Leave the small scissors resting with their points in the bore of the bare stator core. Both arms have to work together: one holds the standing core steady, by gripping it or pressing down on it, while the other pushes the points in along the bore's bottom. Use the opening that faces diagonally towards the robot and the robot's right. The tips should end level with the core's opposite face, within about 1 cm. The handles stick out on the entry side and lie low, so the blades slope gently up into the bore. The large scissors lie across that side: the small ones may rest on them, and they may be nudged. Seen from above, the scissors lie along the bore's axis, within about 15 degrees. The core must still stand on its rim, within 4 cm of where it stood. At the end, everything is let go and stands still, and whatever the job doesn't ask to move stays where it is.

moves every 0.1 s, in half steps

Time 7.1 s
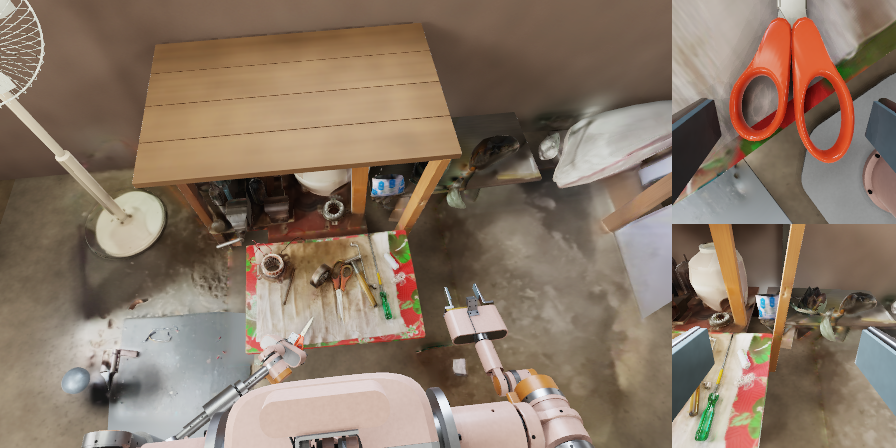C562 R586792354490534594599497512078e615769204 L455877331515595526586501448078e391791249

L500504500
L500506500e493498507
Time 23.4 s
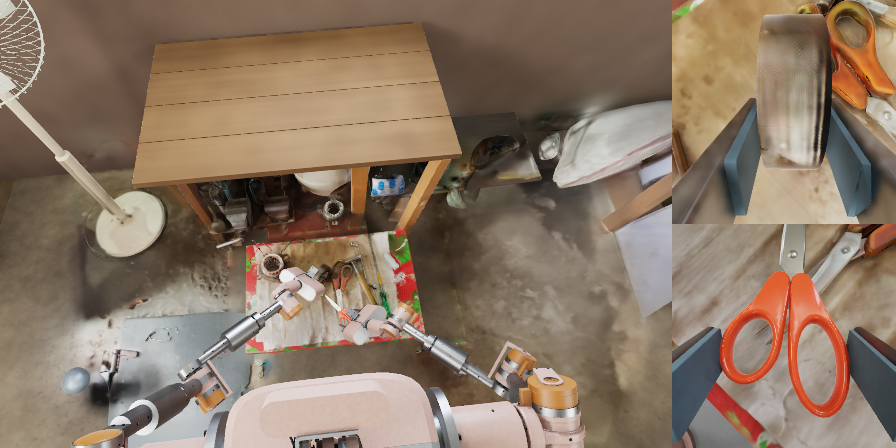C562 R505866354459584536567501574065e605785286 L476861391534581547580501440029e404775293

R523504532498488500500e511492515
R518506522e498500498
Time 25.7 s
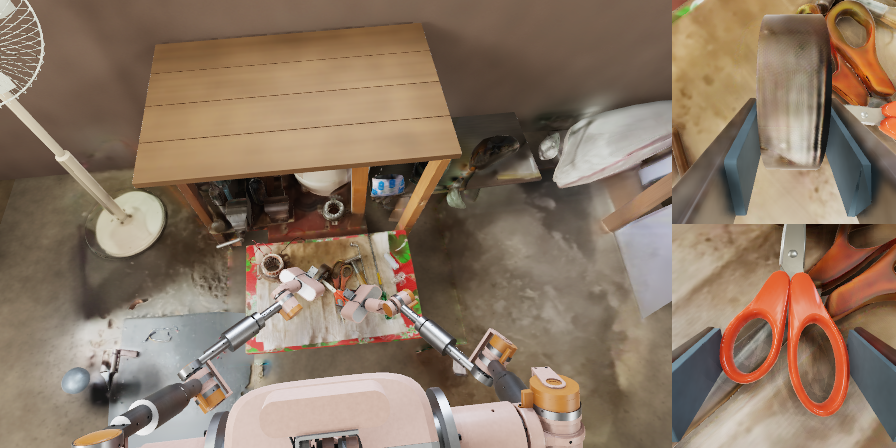C562 R500874374452579538562500578065e592784294 L476861391534581547580501440029e404775293

R489510507504500504500
R491508507
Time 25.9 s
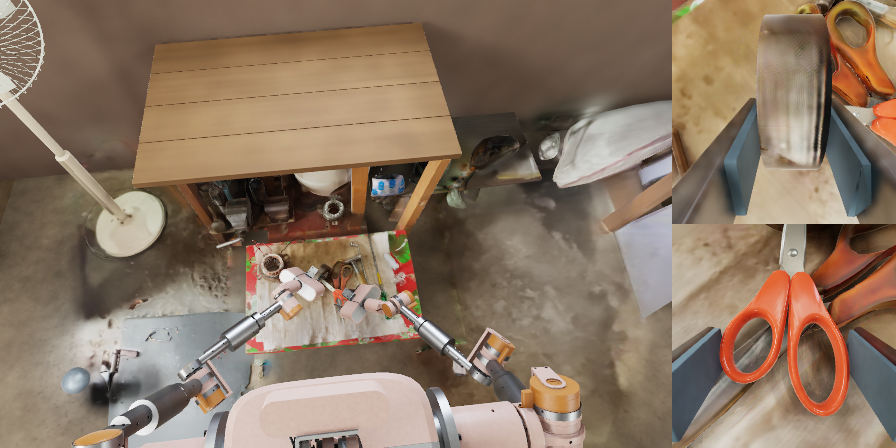C562 R499875375451578539562500578065e591784294 L476861391534581547580501440029e404775293

R496506504502500502500
R498508502504500504500e491504489
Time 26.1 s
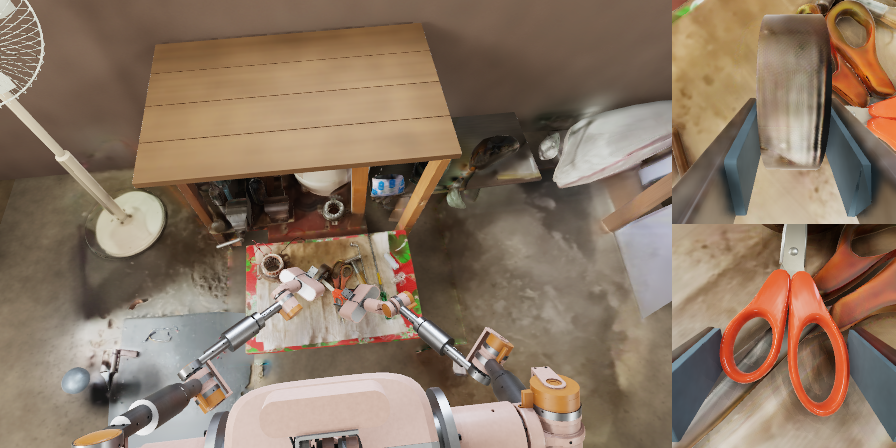C562 R498875376450577540562499579065e591784294 L476861391534581547580501440029e404775293

R498512500504500504500e491506485
R498514500503502506500
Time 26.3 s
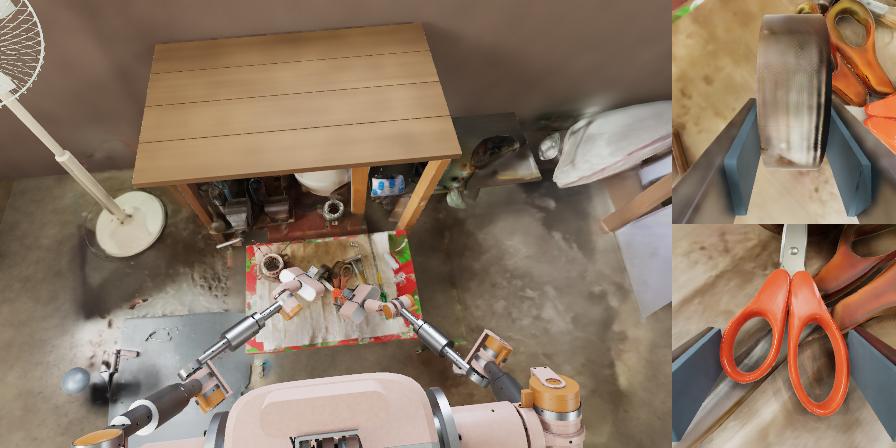C562 R498876376449575541562499579065e590784293 L476861391534581547580501440029e404775293

R498508500
R502506498
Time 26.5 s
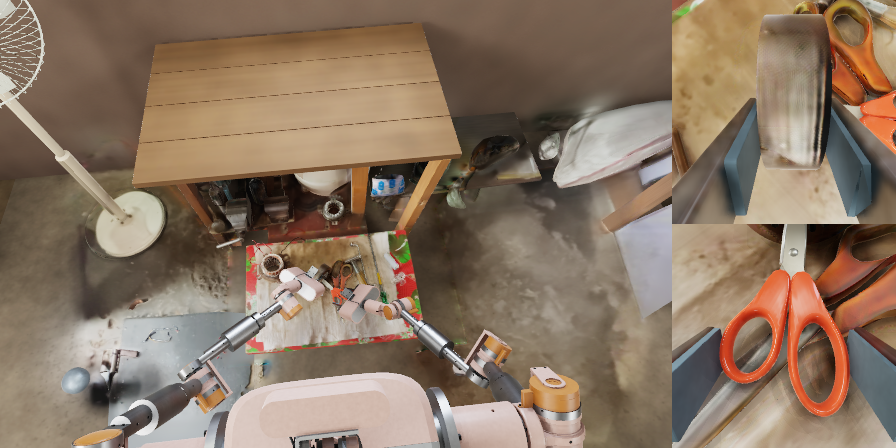C562 R497876377448574542562500578065e590784293 L476861391534581547580501440029e404775293

R502502498
R502502496
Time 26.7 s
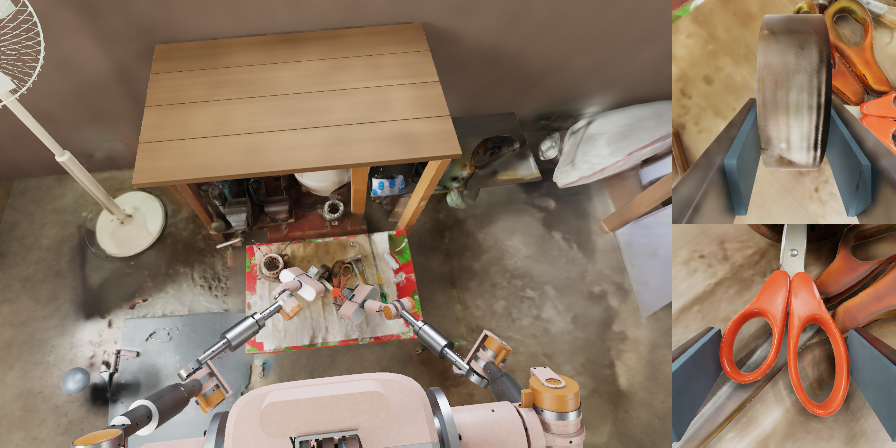C562 R497876377448574542562500578065e589784293 L476861391534581547580501440029e404775293

R502504496
R500504498
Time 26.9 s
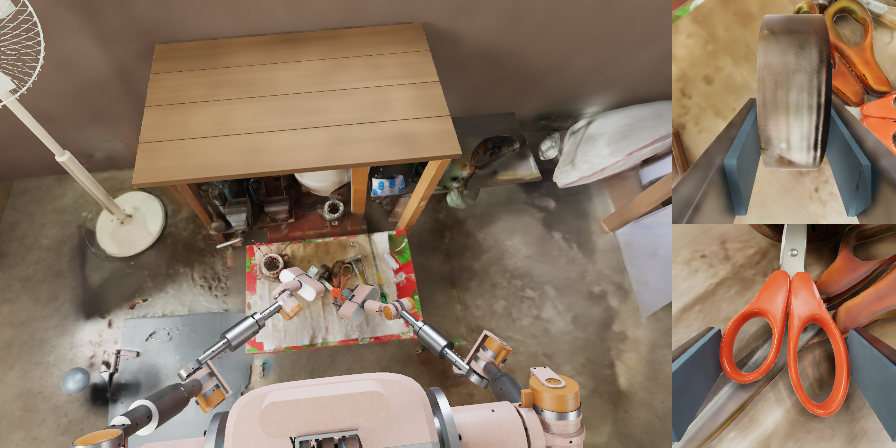C562 R497876377448574542562500578065e589784293 L476861391534581547580501440029e404775293

R500502498
hold
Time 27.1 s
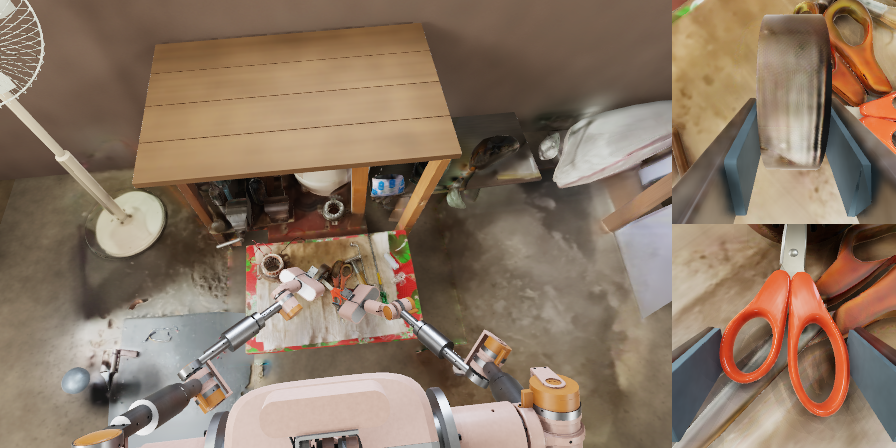C562 R497876377448574542563500578065e589784293 L476861391534581547580501440029e404775293

R502502498498500498514 L500500500500500500518
R502502498498500500514 L500500500500500500518
